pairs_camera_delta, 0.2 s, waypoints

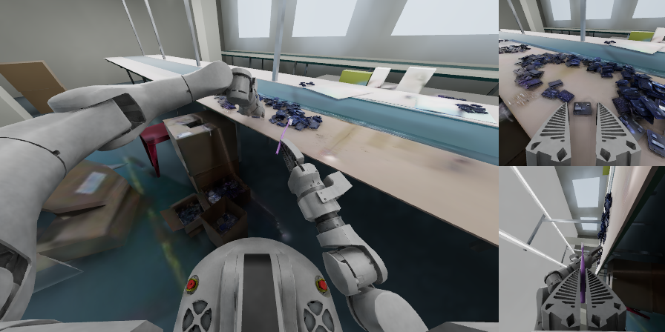R 111 -71 462, -27 -79 56, 4 57 82, 10. L 33 -268 752, 19 -10 98, 97 14 -17, 67. Base. Camera 315, -1 -75 -66

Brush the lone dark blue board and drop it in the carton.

R: position x=+0 y=+0 z=+0 rotation rx=+0.0 ry=+0.2 rz=-0.3 grip=-10 | L: position x=-1 y=+0 z=+1 rotation rx=+0.3 ry=-0.3 rz=-0.3 grip=-32 | base forward=+0 left=+0 turn_left=+0.0
